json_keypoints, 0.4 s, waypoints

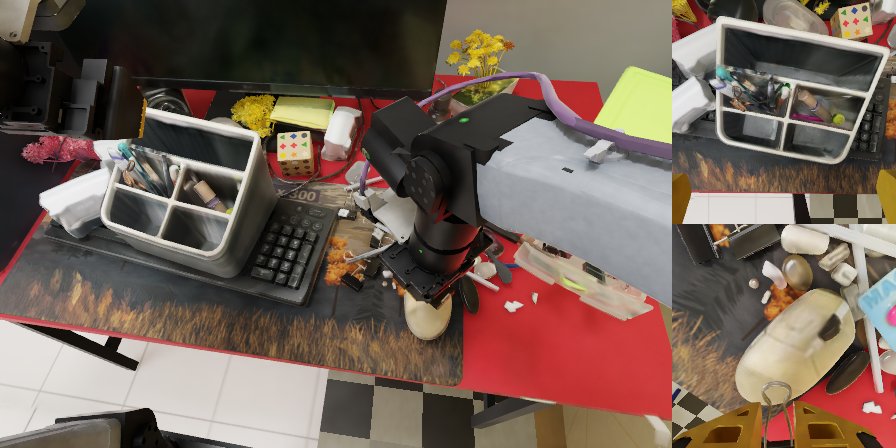R 248 -43 90, 5 2 -100, 72 -69 3, 11. L 273 300 296, 45 2 -89, 2 -100 -1, 93. Camera 42 4 542, 51 14 -85, 16 -99 -7
{"right": {"points": [241.6, -44.7, 210.3, 236.4, -31.8, 90.1, 259.0, -53.5, 90.9]}, "left": {"points": [219.5, 298.0, 403.0, 274.8, 243.6, 295.4, 272.0, 356.6, 296.2]}}

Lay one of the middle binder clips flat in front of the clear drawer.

{"right": {"points": [202.0, -159.5, 175.8, 201.9, -140.8, 56.9, 218.9, -151.7, 56.8]}, "left": {"points": [219.4, 298.0, 403.1, 274.7, 243.6, 295.5, 271.9, 356.5, 296.3]}}
